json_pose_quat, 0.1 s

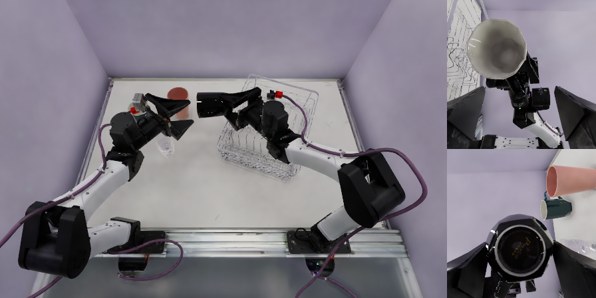R 391 2 256, 80 59 -12, -8 -9 -99, 75. L 336 124 284, 75 -67 -2, 3 0 100, 87. Camera -111 12 855, 49 0 -87, 0 -100 0
{"right": {"position": [0.391, 0.002, 0.256], "rotation": [0.588, -0.673, 0.328, -0.306], "gripper": 0.075}, "left": {"position": [0.336, 0.124, 0.284], "rotation": [0.641, 0.650, 0.297, 0.281], "gripper": 0.087}}

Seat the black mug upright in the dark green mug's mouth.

{"right": {"position": [0.391, 0.008, 0.281], "rotation": [0.623, -0.641, 0.322, -0.312], "gripper": 0.034}, "left": {"gripper": 0.088}}
